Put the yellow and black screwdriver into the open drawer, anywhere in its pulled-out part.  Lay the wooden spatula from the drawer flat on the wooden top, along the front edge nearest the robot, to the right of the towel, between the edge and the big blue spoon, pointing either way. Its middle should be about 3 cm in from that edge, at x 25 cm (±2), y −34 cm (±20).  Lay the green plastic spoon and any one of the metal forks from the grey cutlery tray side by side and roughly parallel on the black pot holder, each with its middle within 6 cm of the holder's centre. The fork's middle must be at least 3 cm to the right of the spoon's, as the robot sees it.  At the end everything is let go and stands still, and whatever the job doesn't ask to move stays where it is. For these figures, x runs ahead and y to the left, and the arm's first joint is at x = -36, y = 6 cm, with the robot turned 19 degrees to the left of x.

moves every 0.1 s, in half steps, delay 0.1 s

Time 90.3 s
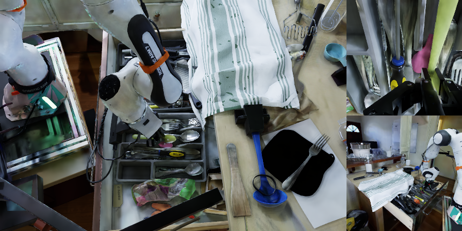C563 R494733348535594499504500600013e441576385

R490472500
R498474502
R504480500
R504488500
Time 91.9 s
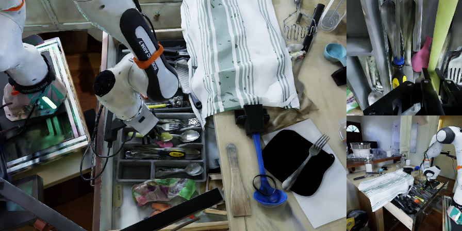C563 R492730348534594498505500600013e437573384

R508500500
R504500500
hold
hold
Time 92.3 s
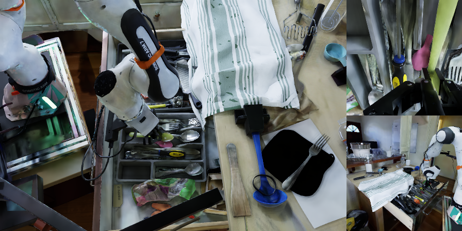C563 R492730348534594498505500600013e437573383

hold
R504460496500498500490
R506418492498496500490
R507380488498494500490
R502382494
R494358498500496494490
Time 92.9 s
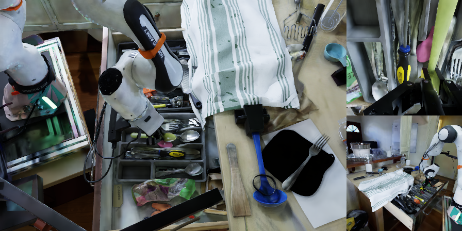C563 R495723345532595498502501600013e433570383

R494344500500492494490
R500328498500488496490e289432484
R494360502500492496500e321448487
R512352505500486496500e331460492
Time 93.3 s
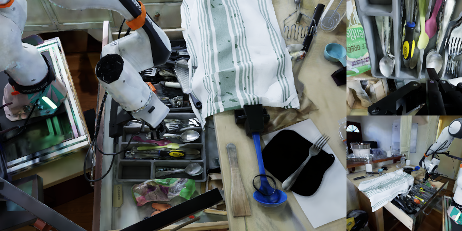C563 R499707343533594497498503600001e418563381

R500500500500500500500
R500500500500500500500
R490530498
R490534500
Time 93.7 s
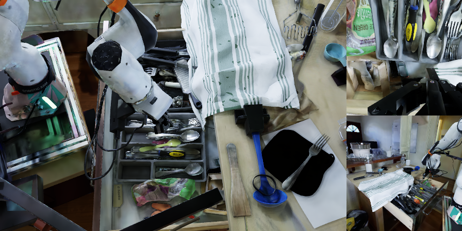C563 R502697343536593498497503600001e407559380

R498522500
R504508500
R506500500
R504498500
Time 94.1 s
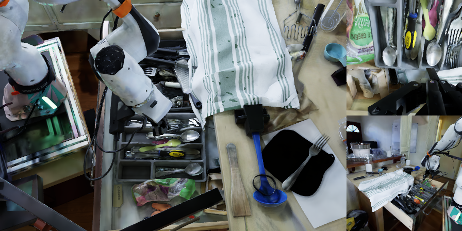C563 R501701343533594498497504600001e411560380

hold
hold
hold
hold
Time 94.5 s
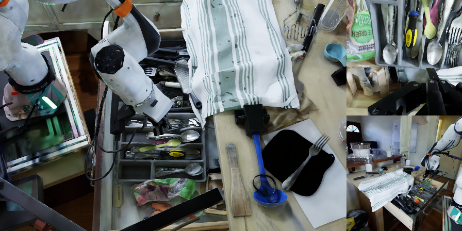C563 R501701343534594497496504600001e411560381

hold
R498532502500494508519
R496560506499486516519
R496574508501484520516
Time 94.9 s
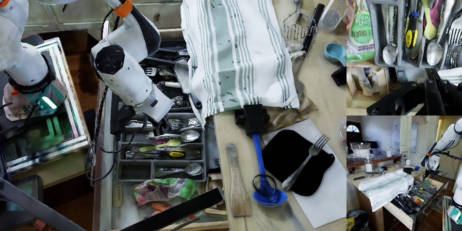C563 R501702343533594497495505600009e412561381

R498590510501482524506
R500598510501478528500
R500598510503478528500
R502578506503482522500
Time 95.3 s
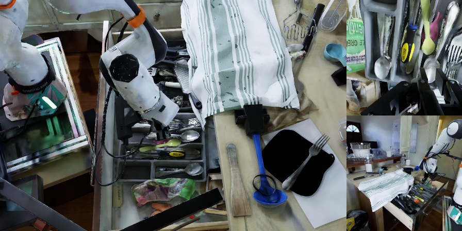C563 R500713344524597498486505599020e423565380

R502568504503484520500
R500558504503486518500
R500550506505486516500
R498544506505490516500
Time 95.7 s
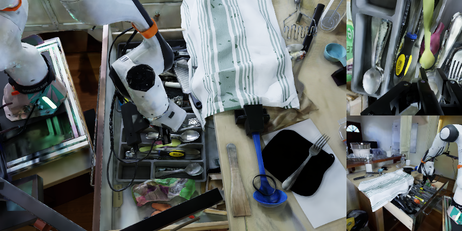C563 R500724345515599499478504597020e433570380

R498536504505490514500
R498528504505492512500
R496524502504494510500
R494522502504494510500
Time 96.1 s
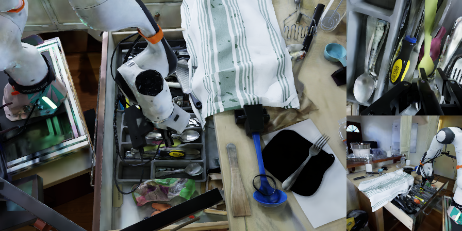C563 R500729346511599500473503596020e438573380

R494520502504494510500
R494520504504494510500
R496514504504496510500
R496508502504496508500
